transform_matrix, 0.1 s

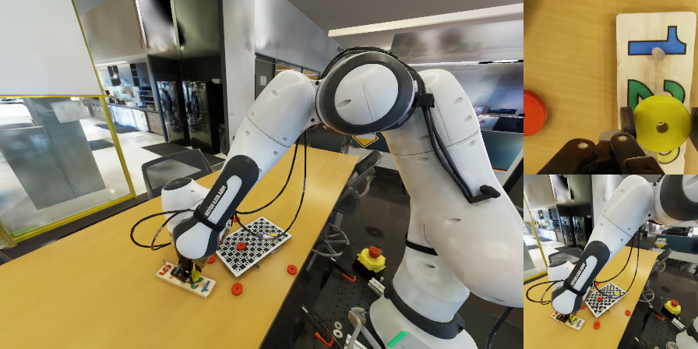R 527 301 49, 0 1 -100, -37 93 1, 36. Camera 108 450 609, 60 -67 -43, -74 -68 3
matrix: -0.928 -0.373 -0.001 0.527 -0.373 0.928 0.007 0.301 -0.002 0.007 -1.000 0.049; gripper: 0.036

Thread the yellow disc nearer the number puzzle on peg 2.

matrix: -0.928 -0.373 -0.003 0.528 -0.373 0.928 0.004 0.302 0.002 0.005 -1.000 0.048; gripper: 0.000
